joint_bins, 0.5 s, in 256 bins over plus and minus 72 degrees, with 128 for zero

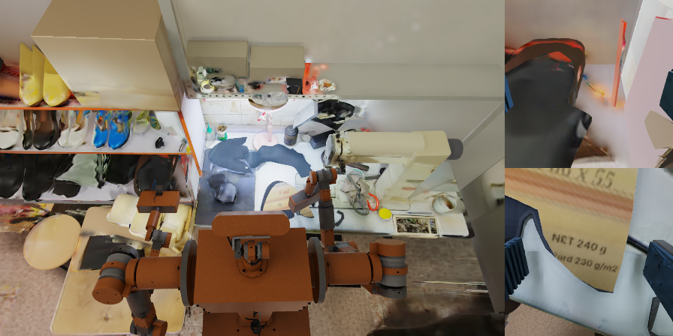R joints 119 -94 -97 -102 -2 132 -20, 353 -232 37, -1 -3 -100, 44 -90 2, 72. L joints -65 -88 103 -130 22 37 -17, 464 391 95, 94 -1 -35, -2 -100 -2, 88. Camera -167 -6 1323, 50 0 -87, -2 -100 -1

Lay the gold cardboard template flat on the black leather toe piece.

135 124 126 112 125 152 129 208 128 128 128 128 128 128 128 255
